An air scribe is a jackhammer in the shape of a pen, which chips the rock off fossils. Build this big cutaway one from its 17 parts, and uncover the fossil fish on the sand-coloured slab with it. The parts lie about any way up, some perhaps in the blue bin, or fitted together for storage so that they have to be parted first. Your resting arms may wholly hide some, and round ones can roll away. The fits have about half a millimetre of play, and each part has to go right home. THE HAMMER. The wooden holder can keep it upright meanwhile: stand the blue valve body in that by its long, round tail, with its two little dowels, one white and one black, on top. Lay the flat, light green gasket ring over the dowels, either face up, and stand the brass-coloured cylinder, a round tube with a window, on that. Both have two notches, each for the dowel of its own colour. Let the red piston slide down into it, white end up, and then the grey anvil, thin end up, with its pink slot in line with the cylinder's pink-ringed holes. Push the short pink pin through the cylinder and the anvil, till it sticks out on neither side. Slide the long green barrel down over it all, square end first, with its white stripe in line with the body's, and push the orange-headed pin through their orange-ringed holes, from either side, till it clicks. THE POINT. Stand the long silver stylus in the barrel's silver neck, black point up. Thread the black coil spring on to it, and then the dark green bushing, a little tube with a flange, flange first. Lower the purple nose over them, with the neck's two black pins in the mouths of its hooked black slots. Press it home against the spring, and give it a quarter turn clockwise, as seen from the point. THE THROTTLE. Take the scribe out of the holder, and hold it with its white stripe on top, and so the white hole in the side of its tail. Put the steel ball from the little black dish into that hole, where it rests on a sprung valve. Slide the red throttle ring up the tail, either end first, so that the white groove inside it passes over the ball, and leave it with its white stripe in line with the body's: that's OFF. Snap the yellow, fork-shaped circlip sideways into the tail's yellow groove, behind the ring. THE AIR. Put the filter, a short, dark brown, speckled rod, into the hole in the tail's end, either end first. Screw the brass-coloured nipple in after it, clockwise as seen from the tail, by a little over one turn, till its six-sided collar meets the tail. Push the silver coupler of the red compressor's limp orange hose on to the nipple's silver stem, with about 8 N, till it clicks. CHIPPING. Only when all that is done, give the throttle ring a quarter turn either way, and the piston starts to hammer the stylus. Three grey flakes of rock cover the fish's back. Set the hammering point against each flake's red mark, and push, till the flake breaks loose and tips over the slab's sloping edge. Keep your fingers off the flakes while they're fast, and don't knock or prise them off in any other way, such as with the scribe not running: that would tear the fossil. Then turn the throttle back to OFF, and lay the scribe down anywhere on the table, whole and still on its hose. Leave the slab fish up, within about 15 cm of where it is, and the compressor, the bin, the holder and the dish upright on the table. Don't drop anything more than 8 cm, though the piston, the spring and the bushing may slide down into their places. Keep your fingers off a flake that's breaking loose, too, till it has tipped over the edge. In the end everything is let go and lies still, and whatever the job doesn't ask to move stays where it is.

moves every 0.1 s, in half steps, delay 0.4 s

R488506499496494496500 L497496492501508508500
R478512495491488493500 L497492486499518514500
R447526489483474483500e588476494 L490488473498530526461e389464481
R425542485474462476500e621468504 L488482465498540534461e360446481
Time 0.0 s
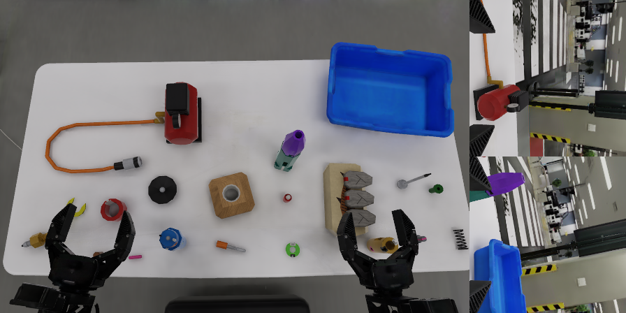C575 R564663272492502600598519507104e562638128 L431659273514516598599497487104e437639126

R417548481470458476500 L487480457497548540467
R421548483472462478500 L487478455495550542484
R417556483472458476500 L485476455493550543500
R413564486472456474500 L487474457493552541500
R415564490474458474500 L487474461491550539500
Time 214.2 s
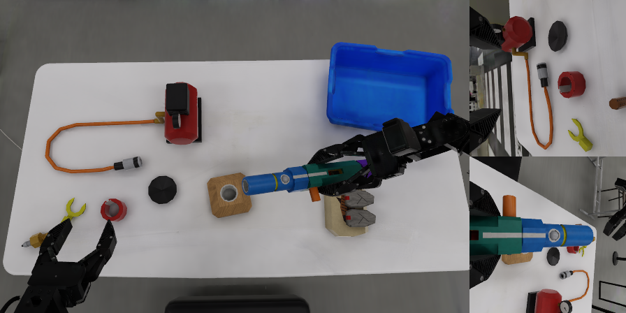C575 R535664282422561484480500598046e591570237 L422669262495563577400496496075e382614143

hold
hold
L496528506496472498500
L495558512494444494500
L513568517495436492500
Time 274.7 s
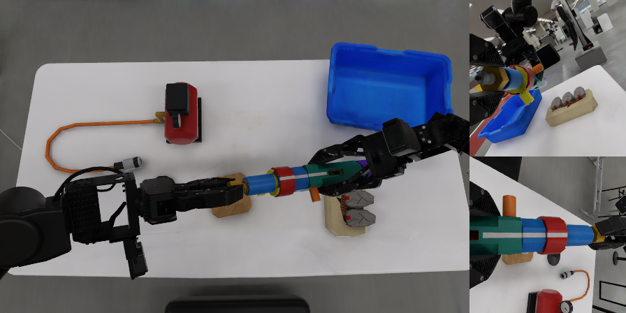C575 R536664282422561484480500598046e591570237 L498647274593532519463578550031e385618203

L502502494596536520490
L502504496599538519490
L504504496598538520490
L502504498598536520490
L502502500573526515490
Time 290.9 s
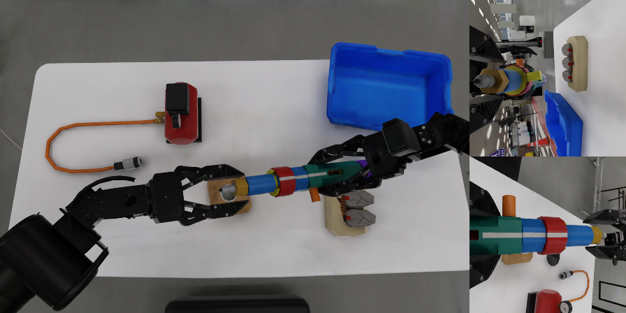C575 R535664281422561484480500598046e591570237 L501647274592535519484489598043e388625197

L500498500413468482500
L500494502413468482500
L498492506419468483500
L498492506439476486500
L498494506455484487500
L498498504478492493475
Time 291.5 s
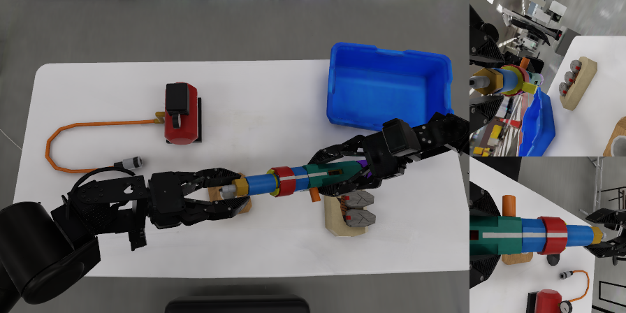C575 R535664281422561484480500598046e591570237 L500648274592535519466542584043e391628199

L498498502494498498475
L500496500500500500482
L502498500500500500490
L502498500500500500490
L502496498500500498490
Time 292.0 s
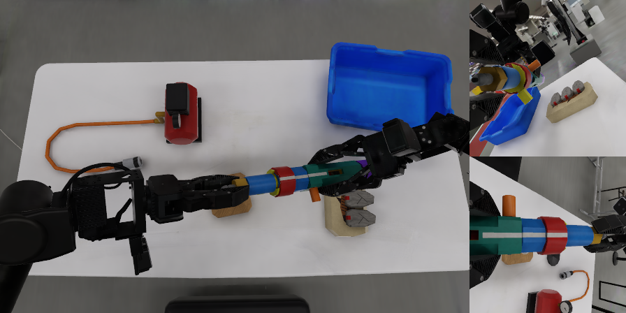C575 R535664281422561484480500598046e591570237 L500648274592535519460575553030e398632202

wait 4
L500498500514506503490
L502498500526510506490
L502500498555520512490
L502500498581530517490
L502502494573528517490
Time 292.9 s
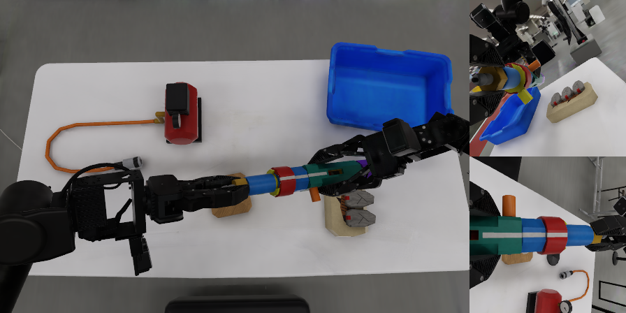C575 R535664282422561484480500598046e591570237 L500648274592535519461574555030e397632202

L501504492559524514490
L500504496545518509490
L500504496535514508490
L502502496535514508490
L502502496535514508490
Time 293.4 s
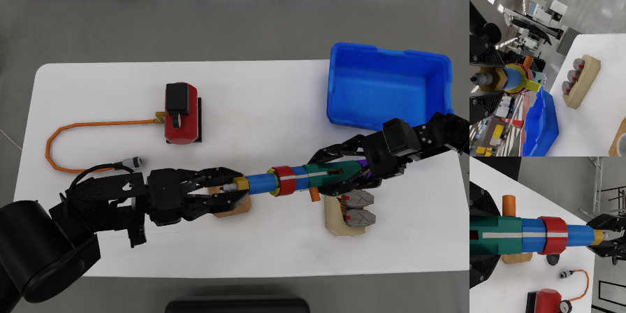C575 R535664282422561484480500598046e591570237 L500647275592534520470529591029e392629198

L502502496526510506490
L500502496518508505490
L500502498510504503490
hold
hold
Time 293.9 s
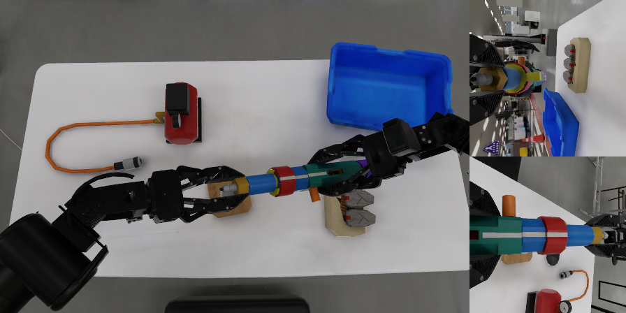C575 R535664282422561484480500598046e591570237 L500647275592534519481495598030e389626196

hold
L500502498500500500518
L500502498500500500518
L498502500500500500514
R496496500 L498502502500500500506
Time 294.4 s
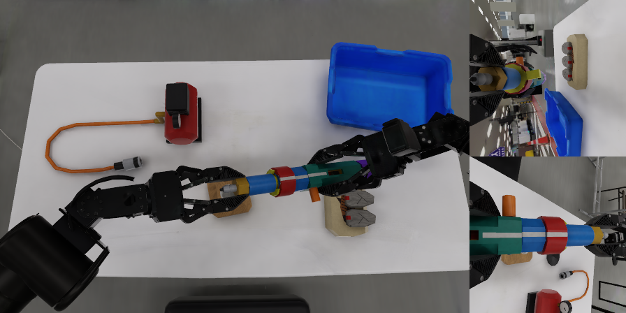C575 R535664281422561484480500598046e591570237 L500647275592535520483489598030e388626196

R496496500 L498504502
hold
hold
hold
hold
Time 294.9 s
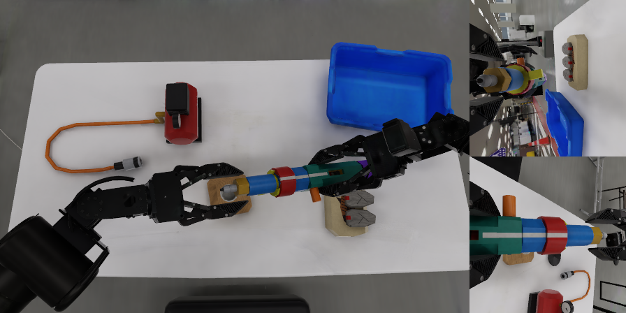C575 R536664281422561484480501598046e591570237 L500647274592534519484488598047e388626196

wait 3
L500500500488496499500
L500500500478492495500
L500492502486494495471
L500492502498498498471
L500496500500500500479
L500498500500500500490
L500498500500500500490
L500498500500500500490
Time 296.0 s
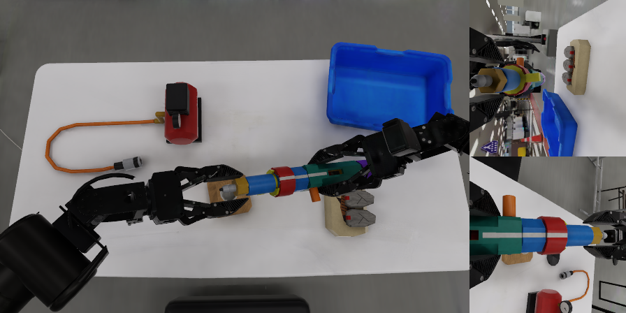C575 R535664281422561484480500598046e591570237 L500648274592534519480499598035e389626196

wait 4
L502498500514506503490
L502498500530512506490
L502500498535514508490
L500502496535514508489
L500504496520508505488
L500504498504502502487
L500504498
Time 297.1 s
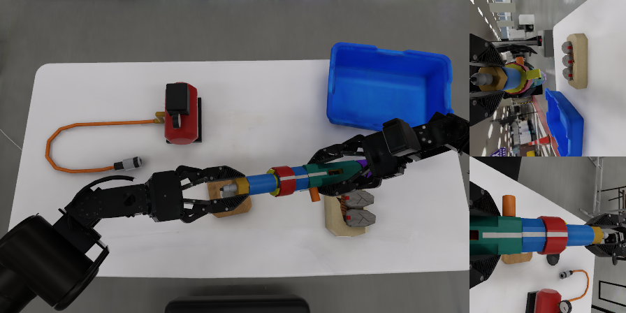C575 R535664282422561484480500598046e591570237 L500647275592534520485485598031e388626196

L500504498
L500504498
L500504498
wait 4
L500502498500500500516
L500502498500500500516
L500498500500500500513
L500496502500500500505
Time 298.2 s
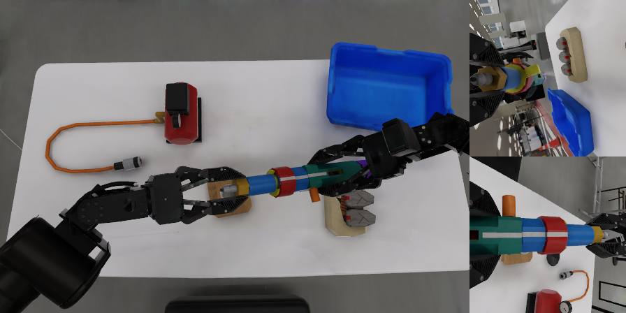C575 R535664281422561484480500598046e591570237 L500647275592534520490473596032e388626196

L500498504
hold
hold
hold
hold
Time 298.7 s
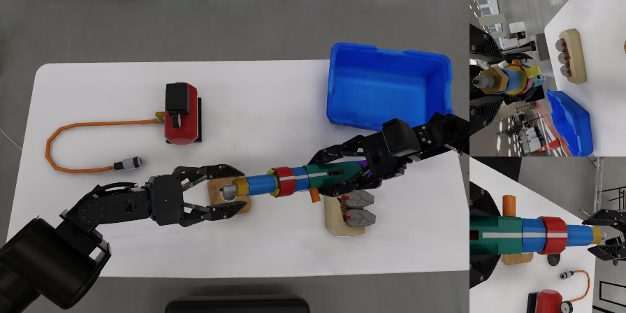C575 R536664281422561484480501598046e591570237 L500648274592535519490473596046e387625195

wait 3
L492496497
L482494495
L459486493
L441480488
L419474483
L404472478500498504500
L392478475501496510500
